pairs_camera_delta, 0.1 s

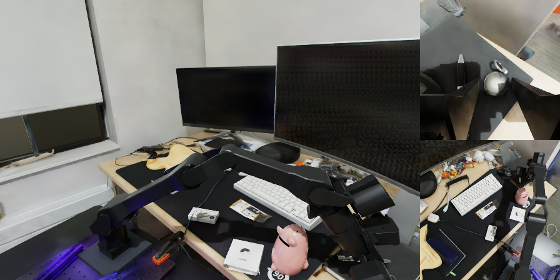R 353 285 551, 59 79 15, -23 35 -91, 48. Camera 508, -5 -94 -33

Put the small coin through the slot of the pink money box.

position x=-1 y=-11 z=-4 rotation rx=-0.4 ry=+0.3 rz=-0.7 grip=+1
